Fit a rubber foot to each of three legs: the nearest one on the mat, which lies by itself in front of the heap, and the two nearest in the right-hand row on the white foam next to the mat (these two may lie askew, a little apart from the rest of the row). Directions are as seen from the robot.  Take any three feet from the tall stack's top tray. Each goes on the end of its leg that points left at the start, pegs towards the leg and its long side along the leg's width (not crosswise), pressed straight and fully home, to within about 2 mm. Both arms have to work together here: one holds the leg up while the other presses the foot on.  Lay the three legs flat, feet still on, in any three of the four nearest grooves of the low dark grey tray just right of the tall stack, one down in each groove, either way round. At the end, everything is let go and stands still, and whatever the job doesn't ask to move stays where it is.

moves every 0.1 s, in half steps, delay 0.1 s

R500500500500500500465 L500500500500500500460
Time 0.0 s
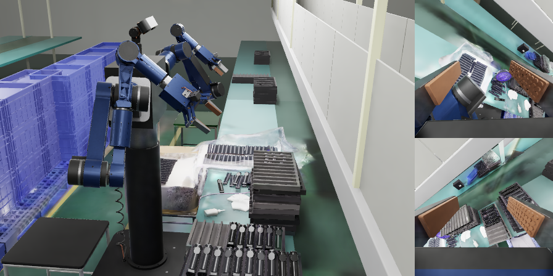C520 R505605565577564492458541419075 L522620817575565491524460411076

R502496502502500498465 L498502498500500500460
R502496502502500498474 L498502498500500500461
R502496502500498500493 L500500496498502500481
R502496502
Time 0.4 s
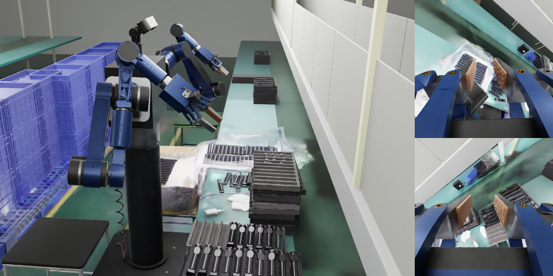C520 R505605565577564492458541419038 L522619817575565491524460411028

hold
hold
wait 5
R502498500502502500500
R506494499502504500500
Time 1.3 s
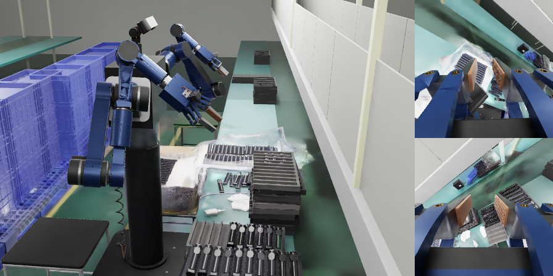C520 R505604565577564492458541419039 L522619817575565491523460411026

R512486499502506500500
R518478500502510500500
R525476503502512500500
R533474511502512502500
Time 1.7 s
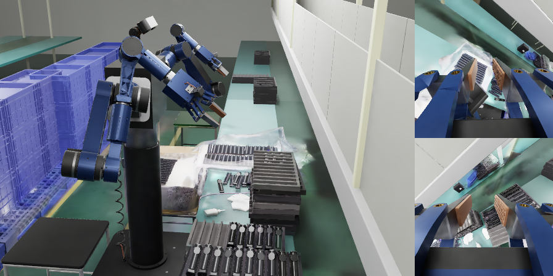C520 R509601565577563489454543423039 L522619817575565491523460411026

R543476522504512502500
R550486535506512503500
R556496550509510505500
R561512566509506509500
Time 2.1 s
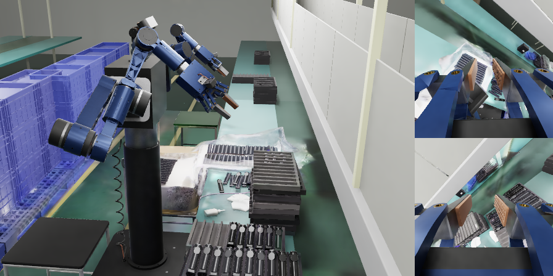C520 R519596571575564486446547430039 L522619817575565491523460411026

R563530584511504511500
R561550600514504515500
R554574611516504518500
R543596620518502520500
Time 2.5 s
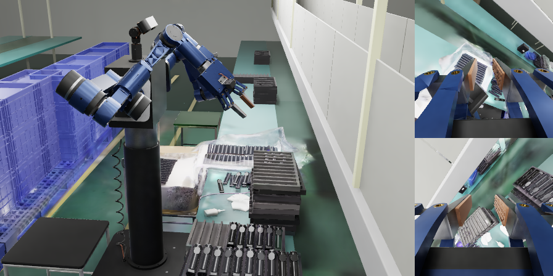C520 R532603591569571491440551438039 L522619817575565491523460411026

R528612628519502524500
R510624632521502528500
R492632630523504532500
R475632623521504532500
